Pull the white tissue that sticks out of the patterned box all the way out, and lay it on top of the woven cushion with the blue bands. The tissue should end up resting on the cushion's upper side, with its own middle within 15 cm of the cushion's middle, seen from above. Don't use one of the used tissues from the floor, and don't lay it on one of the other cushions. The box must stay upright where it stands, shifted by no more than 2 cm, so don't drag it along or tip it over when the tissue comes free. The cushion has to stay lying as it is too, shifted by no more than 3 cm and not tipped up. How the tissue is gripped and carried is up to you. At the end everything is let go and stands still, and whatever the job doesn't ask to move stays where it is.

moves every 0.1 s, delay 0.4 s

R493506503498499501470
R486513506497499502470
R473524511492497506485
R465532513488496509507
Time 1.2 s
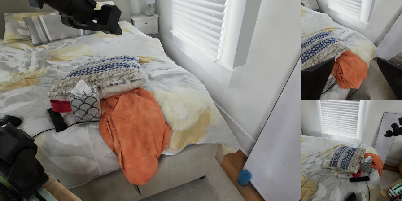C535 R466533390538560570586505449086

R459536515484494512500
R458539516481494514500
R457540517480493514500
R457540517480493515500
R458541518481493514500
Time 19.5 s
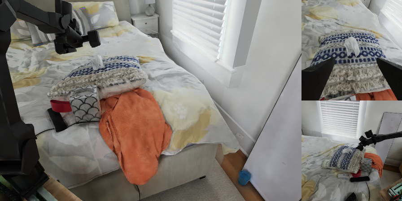C535 R419566453495558581599490513086

done
